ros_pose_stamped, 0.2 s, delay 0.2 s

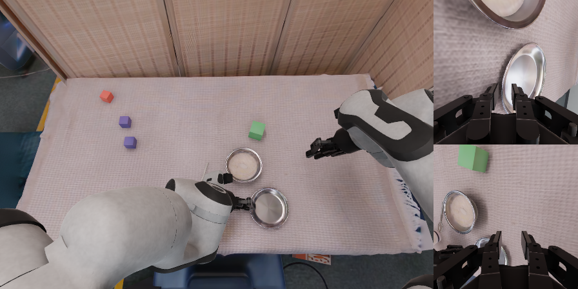R 524 -377 145, -1 42 -91, 2 -91 -42, 28. L 372 -173 26, 1 -70 -71, 2 -71 70, 20. Camera 245 -70 858, 39 1 -92, 3 -100 0
right_pose: {position: {x: 0.5241, y: -0.3772, z: 0.1445}, orientation: {x: -0.977, y: -0.013, z: 0.005, w: 0.213}}
right_gripper: {position: 0.0282}
left_pose: {position: {x: 0.3722, y: -0.1735, z: 0.0259}, orientation: {x: 0.925, y: 0.013, z: 0.002, w: 0.379}}
left_gripper: {position: 0.0203}

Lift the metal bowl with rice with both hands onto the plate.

right_pose: {position: {x: 0.5225, y: -0.3084, z: 0.1184}, orientation: {x: -0.977, y: -0.012, z: 0.003, w: 0.215}}
right_gripper: {position: 0.0283}
left_pose: {position: {x: 0.3704, y: -0.1636, z: 0.0311}, orientation: {x: 0.925, y: 0.010, z: 0.001, w: 0.379}}
left_gripper: {position: 0.0202}
